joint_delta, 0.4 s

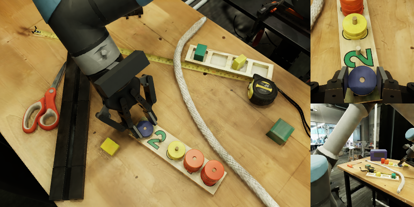R joints -206 -53 84 -101 -58 -125, 666 -26 42, -4 61 -79, 100 6 0, 33. Camera 780 149 538, -30 -35 -89, -75 67 -1

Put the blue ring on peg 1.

R500502501496500500487
